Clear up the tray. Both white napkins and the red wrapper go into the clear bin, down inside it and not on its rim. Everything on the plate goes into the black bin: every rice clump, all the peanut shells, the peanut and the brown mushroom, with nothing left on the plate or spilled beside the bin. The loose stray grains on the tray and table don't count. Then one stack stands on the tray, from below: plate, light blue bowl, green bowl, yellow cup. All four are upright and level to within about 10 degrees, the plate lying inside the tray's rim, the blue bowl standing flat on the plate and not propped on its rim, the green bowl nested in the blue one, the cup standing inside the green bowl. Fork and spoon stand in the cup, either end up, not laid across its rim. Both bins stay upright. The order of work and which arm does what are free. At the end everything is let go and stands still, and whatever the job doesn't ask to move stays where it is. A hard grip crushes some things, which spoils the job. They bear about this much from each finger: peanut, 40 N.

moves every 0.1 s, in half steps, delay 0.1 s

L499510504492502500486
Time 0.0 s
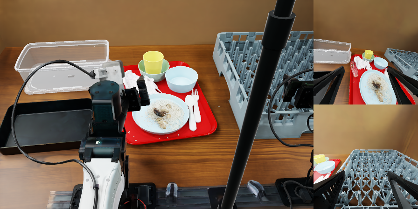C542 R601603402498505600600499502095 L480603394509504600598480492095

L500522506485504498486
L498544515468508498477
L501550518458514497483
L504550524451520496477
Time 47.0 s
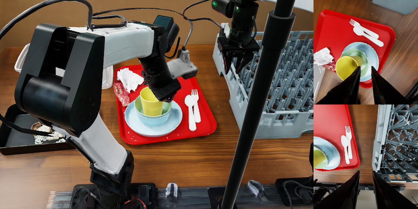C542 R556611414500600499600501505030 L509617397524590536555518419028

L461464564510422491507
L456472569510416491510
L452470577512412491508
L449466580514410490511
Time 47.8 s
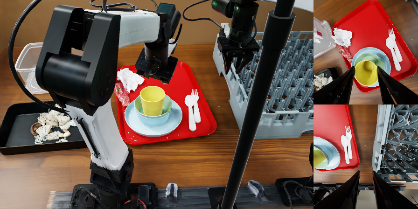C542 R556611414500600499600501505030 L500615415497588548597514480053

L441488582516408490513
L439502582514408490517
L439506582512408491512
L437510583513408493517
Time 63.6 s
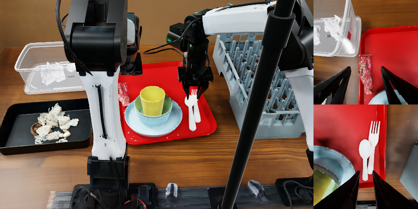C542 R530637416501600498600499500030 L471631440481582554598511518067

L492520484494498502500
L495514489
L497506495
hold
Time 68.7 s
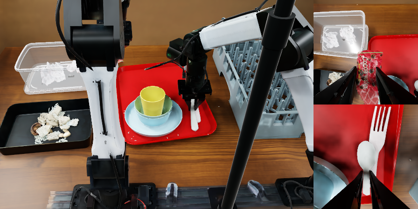C542 R531649415502600499600498500017 L465607443481589542598512518042

R501508496 L500490500
R501508496 L499492498
R501508496 L499494498
R501508496 L499494498
R501508496 L499494498
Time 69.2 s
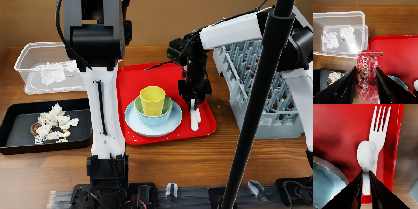C542 R531649415502600499600498500017 L465607443481589542598512518042

R501508496 L499496498
R501508496
R501508496
R501508496
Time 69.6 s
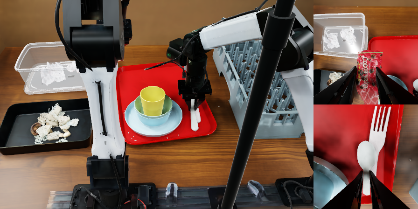C542 R531649415502600499600498500017 L465606443481588543598512518042

R501510496
R496486501501500504490 L484502510502500501490
R489462507506500509490 L468502521
R485444512511500511490 L432502547507500502490
R480424518515500517490 L408502574511500501490
R483412515515496517490 L391518589511502501490
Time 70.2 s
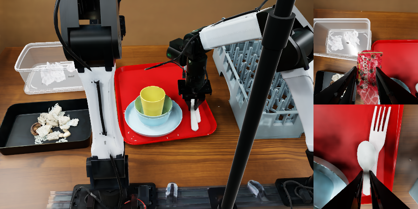C542 R531649415501600499600499500017 L458602446480586547597512521042

R488400509516492514490 L391534589507506502490
R489376505521480517490 L394536590506508500490
R484358502528468521490 L395530594506510500490
R472344503539456529490 L408538584504508501490
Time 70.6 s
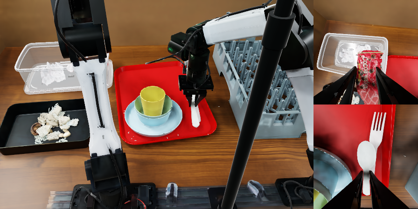C542 R530641414498600501600502504017 L437602460477582553596512524042

R466344503547450535490 L425554569499508498490
R460350504551446538490 L462586543490508494490
R459356501551444536490 L484608527485508491490
R456362497551442536490 L502628514481506492490
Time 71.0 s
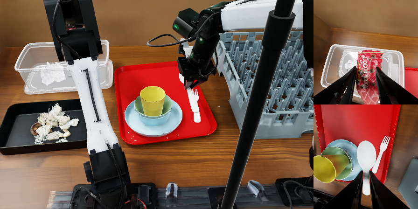C542 R524623415480596519595515527017 L424606469477580555597511523042

R453366494553440536490 L506636513483506492490
R447386489553440536490 L505650505481504492490
R440402485553440536490 L507670496477502492490
R432422479550440534490 L508658492477502492490
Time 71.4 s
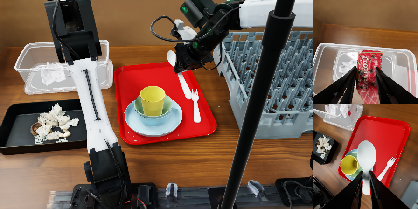C542 R513608416452580535578521559017 L424620472480583553597511521042

R429432475550442534490 L508636490479502491490
R427434474552442534490 L508598492486502493490
R429430473553442536490 L506574492490502494490
R429430473550444534490 L506566490490502494526
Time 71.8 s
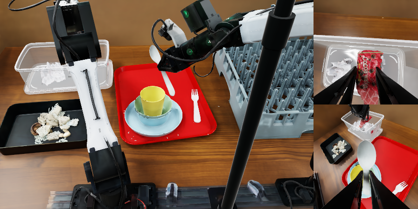C542 R500604415429560536555515582017 L424630472481585549597510520042

R431440473547444531490 L506562490488500495526
R436468478537456521490 L506560490489500497517
R444498484526466514490 L506558492491500496500
R463518487517478508490 L506554492491500496500
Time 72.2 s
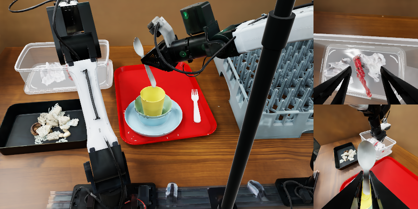C542 R489601413414543529534504594017 L424632471482586548598509520065

R479526491512486505490 L504542493491500496500
R503534489509492504490 L503520497
R517542487507494504490
R526546487507496502490 L502492501
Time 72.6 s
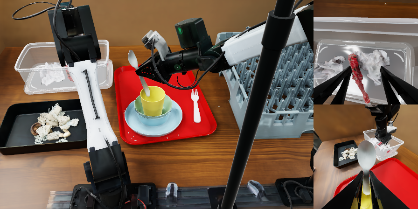C542 R488611412413541526530502595017 L425638470483588545598509520065

R529546492505496503490 L501492502
R526536497507498502490 L501492502
R522528498507498504490 L499490504
R518510504507498504490 L499490504
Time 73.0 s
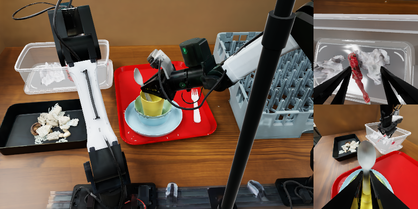C542 R491622408413542525528503596017 L425638470483588544598509519065

R517500508507498504490 L499490504
R510492508505498503490 L499490504
R510492508 L499490504
R508490508504500501514 L499492504
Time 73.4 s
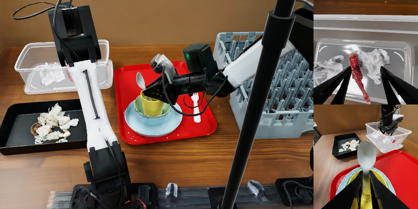C542 R492623408412540525528502596016 L425638470483588544598509520065

R508490508504500501514 L501494504
R508490508504502501512 L501496502
R509492510
R508492508
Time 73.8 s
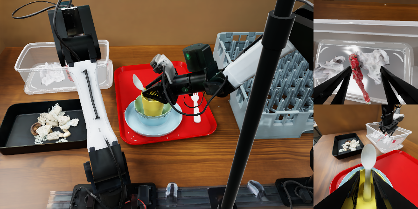C542 R492623408412540524527502596029 L425637470483588545598509520065

R508492506
R505492505
R503492503
R503492503
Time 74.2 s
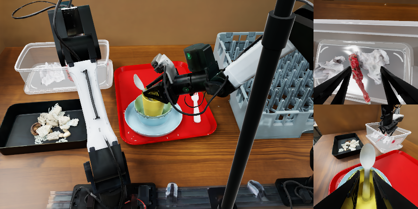C542 R492623408412540524527501596029 L425637470483588545598509520065

R503492503
R501492504
R499492502
R499492502
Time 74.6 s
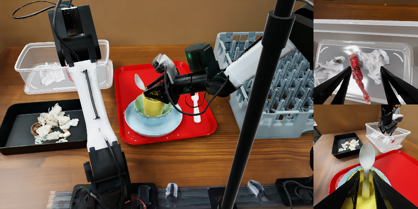C542 R493623408412540525527501596029 L425637470483588545598509520065

R499492502
R498492501
R498492501
R498492499
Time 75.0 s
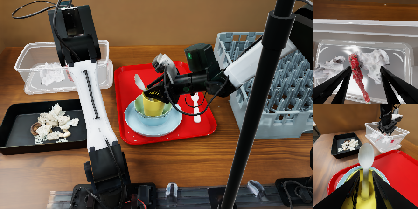C542 R493623409412540526528500596029 L425637470483588545598509520065

R498492499
R498492499
R498492499
R498494499
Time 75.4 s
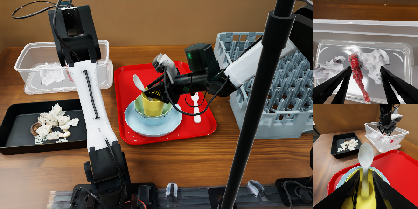C542 R493623409412540526528500596029 L425637470483588545598509520065

R498494499
R498496499
R498496499
R498496499
R498496501
R498496501
R498496501
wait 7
R510492497 L496458509509500504500
R519486495 L493420520519500508500
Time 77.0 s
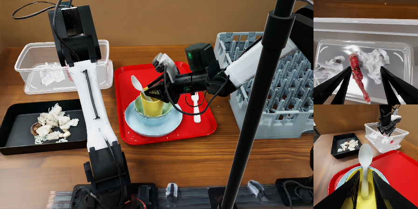C542 R493623409412540526528500596029 L425638470483588545598509520065

R544472486 L492406517519500508500
R567472480 L495398512516500506500
R573478481492504494500 L498382501514500505500
R569484486487508491500 L501366496514500505500
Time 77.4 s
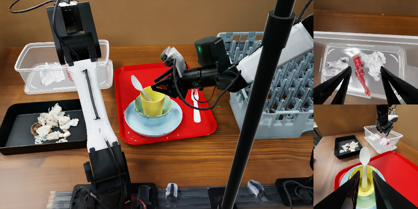C542 R500616408412539528530500595029 L425630470482586548598509520065

R557502497475522484500 L506356484516500506500
R548518510465534478500 L510354475519500508500
R541524522460546473505 L519386447514500507500
R535510538462554473505 L527430421507500502500
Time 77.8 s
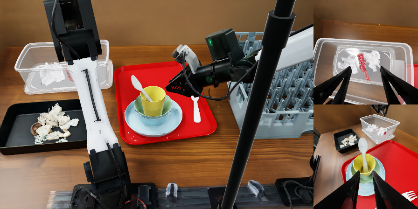C542 R511619405423558528542512590031 L427610465480583553597510520065

R529492548465558476500 L532470409
R530488550467560478500 L532482409
R529498546467560476500 L532482411
R528514544462560473500 L531476413
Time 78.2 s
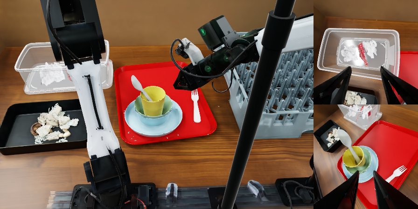C542 R518616410443575533567520571033 L433607449481583552597510520065

R530528542459560469505 L524476434
R530530542459560469505 L518480452
R530528544463560470500 L509488479
R531528546463560470500 L502494493
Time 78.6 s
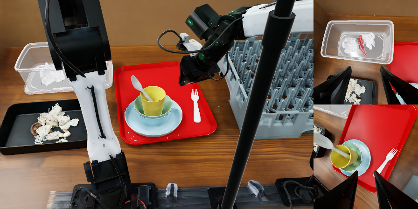C542 R523619412464590525585520549038 L436604439481583553597510520065

R535548547465560470500 L498496501
R533564545466558472500 L498494501
R535586540468554471500 L500494500
R535596538468550471500 L501494502
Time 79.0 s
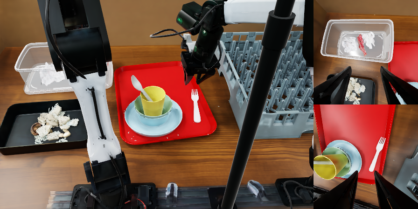C542 R529625418488599510598510517038 L437605439481583553597510520065

R531586531475540476500 L501494502
R524572527481532482500 L498494501
R515546517491520488500 L498496501
R507530513496512493500
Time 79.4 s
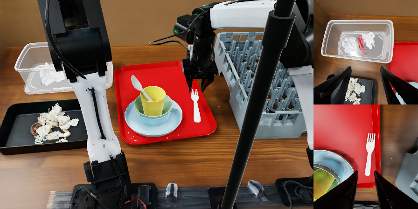C542 R533634421497600500600503500038 L437604439480582553597510520065

R504524507496508493500
R504524507496506493500
R504526507496506493500
R506530507496504493500
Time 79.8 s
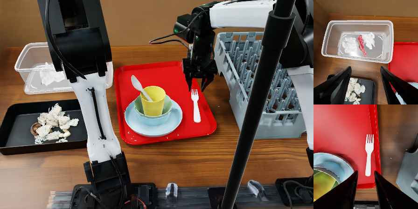C542 R533633422497600500600503498038 L437604439480582553597510520065

R507528502496504493500
R505514503
R503504503
R501498504
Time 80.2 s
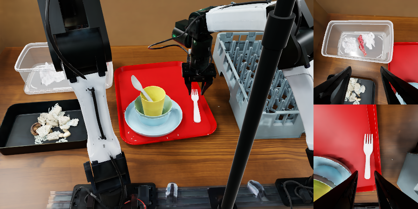C542 R533637422500600498600500497038 L437604439480582554597510520065

hold
hold
hold
hold
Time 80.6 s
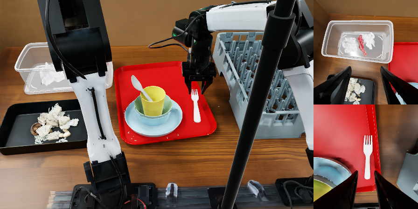C542 R533637422500600499600500496038 L437604439480582554597510520065

R502512499
R504520501
R508538500
R510554497498502499500
R513564488495502497500
R513562486495500495500
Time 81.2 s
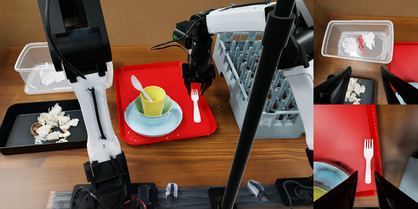C542 R533642424499600501600501495038 L437604439480582554597510520065

R510550485495500497500
R509540487
R513540480492500494500
R518544475490500492500
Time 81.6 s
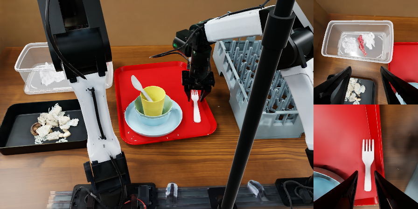C542 R534647424499600500600501495038 L437604439480582554597510520065

R518538475490500492500
R515528479493500496500
R510518485
R510518485
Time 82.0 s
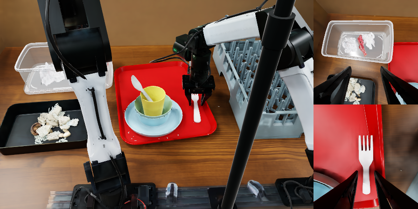C542 R535650422501600498600499495038 L437604439480582554597510520065

R510516485495500495484
R512516484495500495484
R511514487495500495491
R511514489
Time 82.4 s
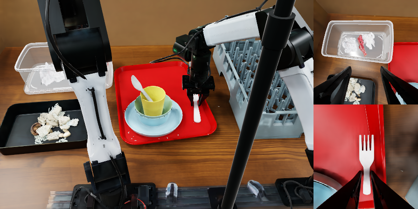C542 R534650422500600497600499495023 L437604439480582554597510520065

R511514489
R510514489
R511514489497500497477
R511514489497500497477
R513514488497500495487
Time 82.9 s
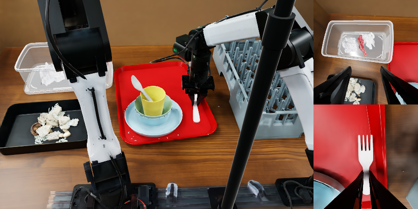C542 R534650422500600498600500495013 L437604439480582554597510520065

R513514488496500493487
R513514488496500493487
R514514490496500493490
R514514490496500493490
R514514490496500493490
R514514490496500493490
R514514490496500493490
R514514490496500493490
R514514490496500493490
R512514491497500495490
R514514490496500493490
R513514488496500493490
R507490496501500498490
R503468503507500502490
R498448509512500505490
R491428515515500510490
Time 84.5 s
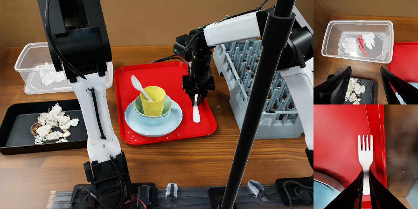C542 R535650422500600498600500495013 L437604439480582554597510520065

R493416512515498509490
R495410505514496507490
R492390502522490505490
R485372500533484506490
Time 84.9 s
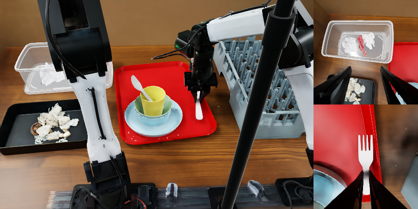C542 R536644421501600500600499495013 L437604439480582554597510520065

R468348502549476512490
R451338496560470517490
R441340495569466517490
R445348496570466515490
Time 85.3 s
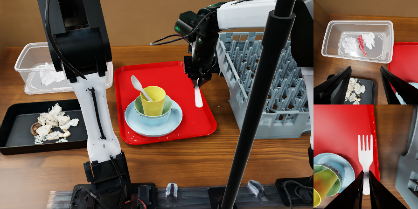C542 R530624422493596526600506507013 L437604439480582554597510520065

R441370495570468513490
R436388492570468513490
R426414486569468511490
R423432481569470509490
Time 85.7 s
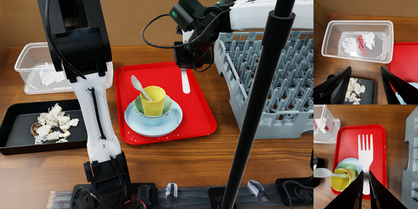C542 R517609422476578557596511526013 L437604439480582554597510520065

R420442480568470507490
R420444480567472505490
R430450485561476503490
R438460492553480498490
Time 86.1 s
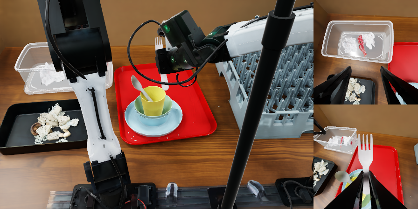C542 R501603420459550576590509543013 L437604439480582554597510520065

R458494505535486493490
R471526514519490487490
R486550504509494487490
R494552493507494494490
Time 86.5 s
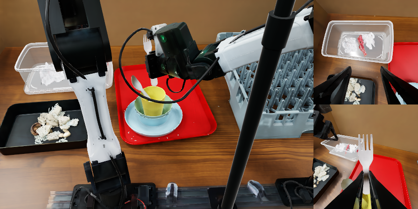C542 R495605421456540580588501548013 L437604439480582554597510520065

R503554481505496497490
R506558476503496495490
R505550474
R499542473
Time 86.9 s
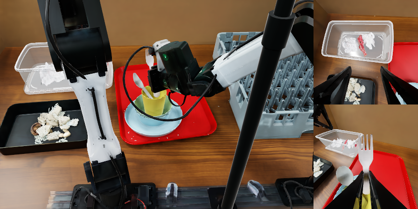C542 R498617419456540580588500548013 L437604439480582554597510520065

R496524478
R493514481
R490502486
R489492489
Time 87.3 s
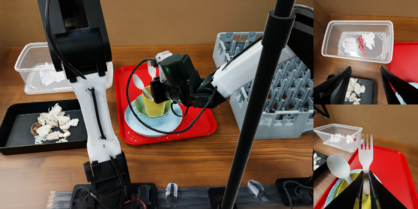C542 R499622417457541580588499548013 L437604439480582554597510520065

R487488491505496503517
R487488491505496503517
R487490491502496501514
R487492491
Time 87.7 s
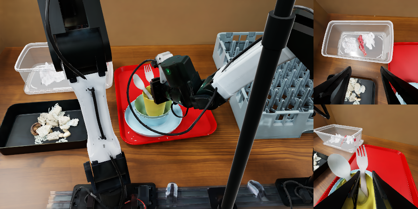C542 R499622417456540581588499548028 L437604439480582554597510520065

R488490493
R491490496
R494490500
R494490502
